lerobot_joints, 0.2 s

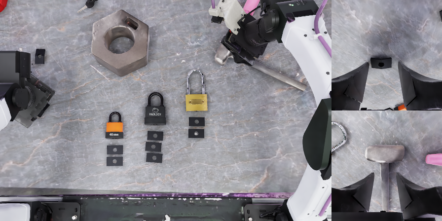R joints 8 124 96 -52 -22 -52, 427 -199 49, 11 40 -91, 89 -44 -8, 48. L joints 0 94 49 -33 -17 -53, 281 328 18, 18 28 -94, 82 -57 -1, 60. Camera 142 -6 851, 15 0 -99, 1 -100 0
{"right_j1.pos": 8.4, "right_j2.pos": 124.2, "right_j3.pos": 96.4, "right_j4.pos": -51.7, "right_j5.pos": -21.8, "right_j6.pos": -52.1, "right_grip.pos": 54, "left_j1.pos": 0.5, "left_j2.pos": 94.0, "left_j3.pos": 48.6, "left_j4.pos": -33.3, "left_j5.pos": -16.7, "left_j6.pos": -53.2, "left_grip.pos": 67}

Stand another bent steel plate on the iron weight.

{"right_j1.pos": 8.4, "right_j2.pos": 124.2, "right_j3.pos": 96.4, "right_j4.pos": -51.7, "right_j5.pos": -21.8, "right_j6.pos": -52.1, "right_grip.pos": 54, "left_j1.pos": 0.9, "left_j2.pos": 94.0, "left_j3.pos": 47.5, "left_j4.pos": -32.2, "left_j5.pos": -16.7, "left_j6.pos": -52.7, "left_grip.pos": 67}
